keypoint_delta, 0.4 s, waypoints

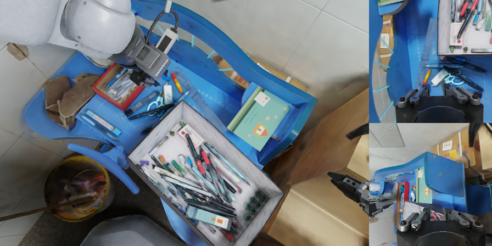R 290 525 65, -45 68 58, 55 72 -42, 26. L -51 610 319, 22 96 17, -60 28 -75, 25. Camera 780, 1 95 32, 100 -1 0

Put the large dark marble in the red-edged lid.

R500500500498496502503503498 L517462453504499504500501496
